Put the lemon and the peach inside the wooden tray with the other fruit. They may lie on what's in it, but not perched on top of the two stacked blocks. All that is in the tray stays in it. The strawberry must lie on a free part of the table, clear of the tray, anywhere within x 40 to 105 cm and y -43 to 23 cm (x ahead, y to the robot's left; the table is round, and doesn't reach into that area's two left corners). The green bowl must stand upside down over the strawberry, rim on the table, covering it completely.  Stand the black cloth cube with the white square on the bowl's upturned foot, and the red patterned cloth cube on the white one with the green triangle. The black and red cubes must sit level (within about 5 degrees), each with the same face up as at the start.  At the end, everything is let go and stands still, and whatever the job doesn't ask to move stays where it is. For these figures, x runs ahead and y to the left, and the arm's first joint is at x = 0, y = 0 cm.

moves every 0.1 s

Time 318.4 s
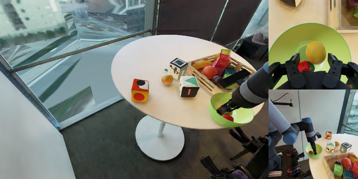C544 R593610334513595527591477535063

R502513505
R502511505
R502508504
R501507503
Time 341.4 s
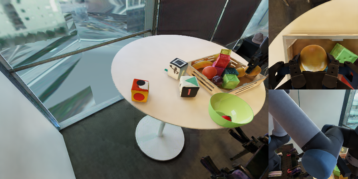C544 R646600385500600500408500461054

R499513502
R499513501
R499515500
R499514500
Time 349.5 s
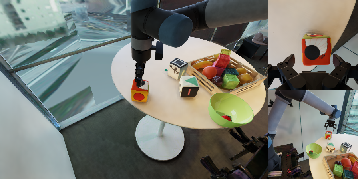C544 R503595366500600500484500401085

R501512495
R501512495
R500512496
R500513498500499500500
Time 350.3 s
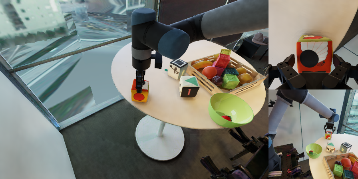C544 R503604364500600500485500401085

R500511499
R500511499
R500510499
R500509499
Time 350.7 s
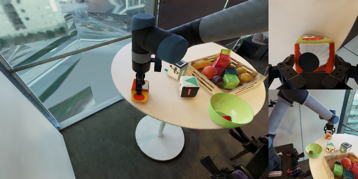C544 R503607364500600500485500401085

R500505499
R500504499
R500502499500500499460
R500501499500500499460
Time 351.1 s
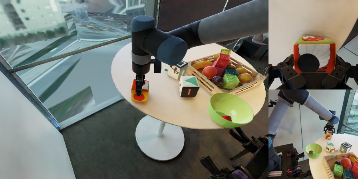C544 R503609364500600500485500401077

R500500499500500500460
R500499500500500500460
R500498500500500500460
R501497500500500500460
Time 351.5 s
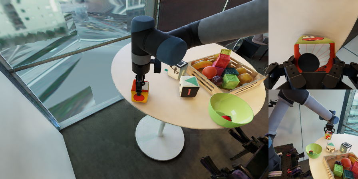C544 R503609364500600500485500401069

R500497500500500500460
R500497500
R500490501
R501485501
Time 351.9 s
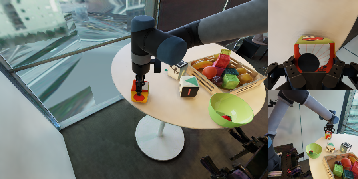C544 R503608364500600499485499401069

R500480501
R500479501
R500480501
R500485501
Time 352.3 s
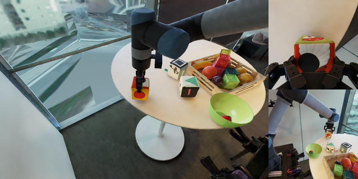C544 R504603363500600499485499401069

R499490502
R499493502
R500494502
R500495501
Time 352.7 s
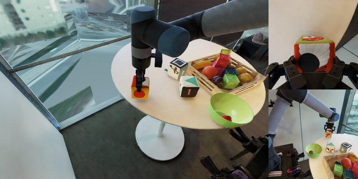C544 R504602364500600499485499401069

R500495501
R500496501
R500497501
hold
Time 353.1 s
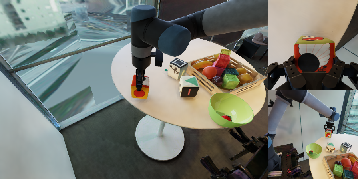C544 R504601364500600500485500401069

hold
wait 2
R513492506
R548474517500501500490
R594453527500502500490
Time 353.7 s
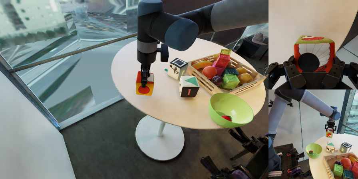C544 R513596367500600500485500401069

R628441525500503500490
R636442513
R619454500500502500490
R581472494
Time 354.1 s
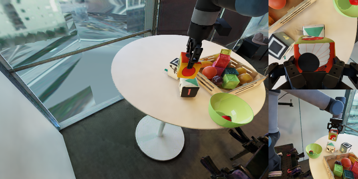C544 R558576371500600500482500402068

R537489495
R509499497
R500503498
R500503499
R500503499
R500502499
R500502499
hold
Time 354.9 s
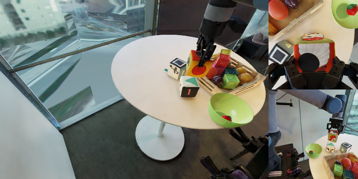C544 R564574370500600500481500402068

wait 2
R500507500
R500513500
R500517500
R500517500
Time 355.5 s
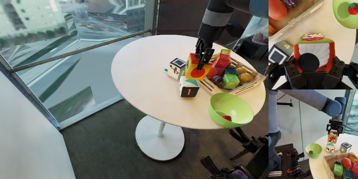C544 R564578370500600500481500402068

R500517500
R500518500
R500516500
R500514500
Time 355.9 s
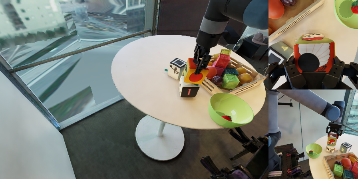C544 R564584370500600500481500402068

R500510501
R500508501
R500505500
R500504500
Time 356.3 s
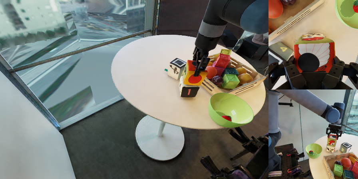C544 R564586370500600500481500402068

R500502500500501500517
R500501500500501500517
R500500500500500500517
R500500500500500500512
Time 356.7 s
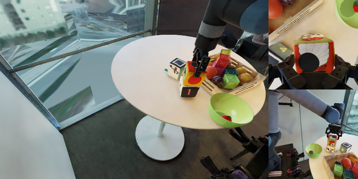C544 R564587370500600500481500402085

R500498500
R500496500
R500491500
R500485501
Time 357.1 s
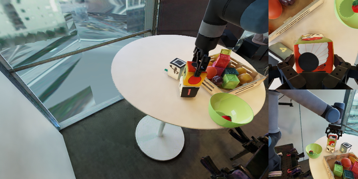C544 R564586370500600499481499402085

R500485501
R500484501
R500483501
R500483501
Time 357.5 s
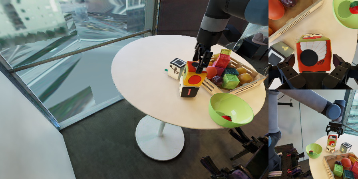C544 R564581370500600499481499402085

R500483501
R500482501
R500483501
R500483501501500500471
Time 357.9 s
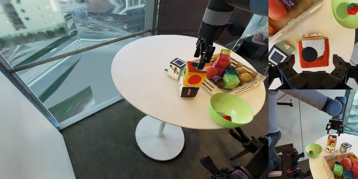C544 R564577370500600499481499402084

R500482501501500500471
R500483501501500500473
R500483501500500500487
R500482501
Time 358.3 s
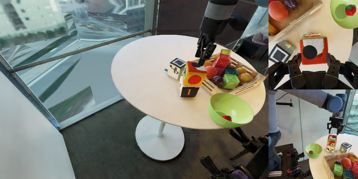C544 R564572370500600499481499402056

R499483501
R500483500
R500482500
R500483501
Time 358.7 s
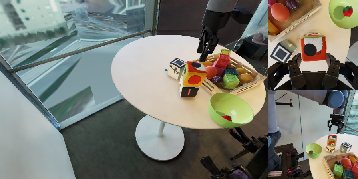C544 R564567370500600499481499402056

R500483501
R500482501
R500483500
R500489501
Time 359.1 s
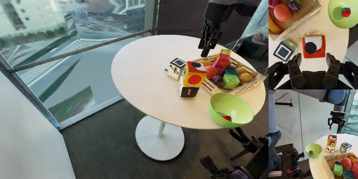C544 R564563370500600499481499402056

R500494500
R500495501
R500496500
R500496500
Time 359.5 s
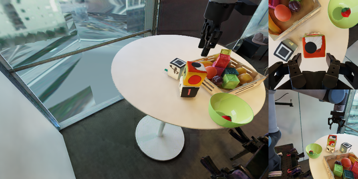C544 R564562370500600499481499402056

R500497500
R500498500
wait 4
R501501499500501500500
R504504497499505500500
R509510494497510499500
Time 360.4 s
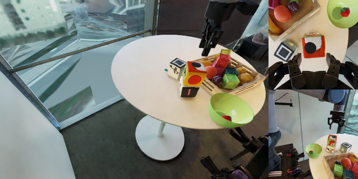C544 R564562369500600499477499403056

R515516490494516498500
R519521485492521497500
R522526481490526496500
R524528478490529495500
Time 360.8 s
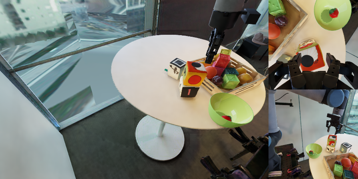C544 R571569364502599489452492413056

R526529476489532494500
R526530473488533493500
R526529470488534492500
R525528468488534491500
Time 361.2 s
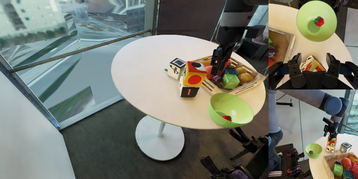C544 R580579355503597474420487441056

R524527468488534489500
R522524469488532489500
R520521470488530489500
R518519471489527490500
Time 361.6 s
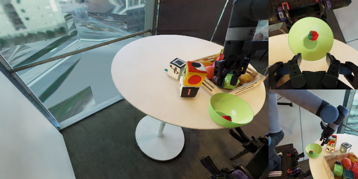C544 R587586344502591460403493479056

R515516474491523490500
R512514478492519492500
R509510483494514493500
R505506489496509496500
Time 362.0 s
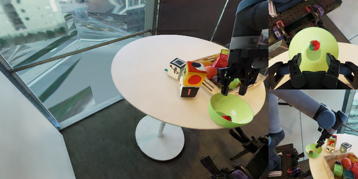C544 R591590337501587451400502501056

R502504494498503498500
R501503497
R501502498
R501502498
